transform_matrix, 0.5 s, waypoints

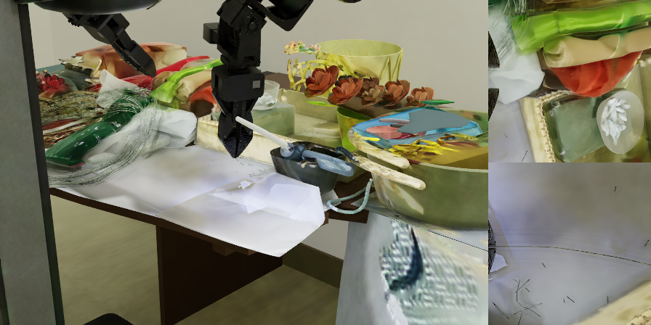R 265 -23 63, 6 13 -99, 92 -40 0, 1. L 280 236 170, 63 -11 -77, -17 -99 0, 17. Camera -598 -873 500, 68 65 -35, 69 -72 0
right matrix: 0.398 0.915 0.061 0.265 0.906 -0.403 0.127 -0.023 0.141 0.005 -0.990 0.063; gripper: 0.001
left matrix: 0.755 -0.167 0.634 0.280 -0.127 -0.986 -0.108 0.236 0.643 0.001 -0.766 0.170; gripper: 0.017

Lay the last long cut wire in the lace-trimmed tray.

right matrix: 0.600 0.788 0.141 0.266 0.770 -0.616 0.166 0.001 0.218 0.009 -0.976 0.114; gripper: 0.000
